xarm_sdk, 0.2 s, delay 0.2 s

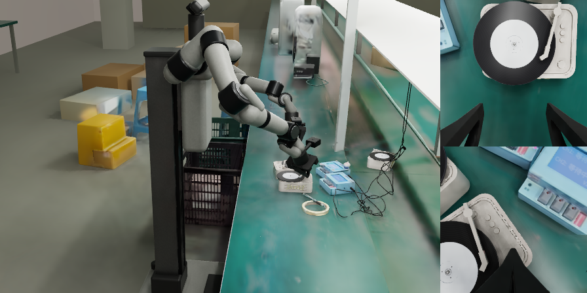R 456 -72 69, 31 45 -84, 82 -57 -1, 0. L 396 155 102, 6 -38 -92, -98 -18 0, 60. Base. Camera 373 -1906 840, -13 93 -34, 99 13 0
right.set_servo_cartesian([455.5, -72.4, 68.7, -179.6, -33.0, 55.0])
right.set_gripper_position(0)
left.set_servo_cartesian([396.0, 155.4, 102.2, 179.7, -22.6, -79.7])
left.set_gripper_position(563)
base.move(0.0, 0.0, 0.0)

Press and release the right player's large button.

right.set_servo_cartesian([455.9, -73.3, 67.1, -180.1, -33.0, 55.2])
left.set_servo_cartesian([396.2, 155.6, 102.3, 179.7, -22.5, -79.6])
left.set_gripper_position(559)
base.move(0.0, -0.1, 0.0)
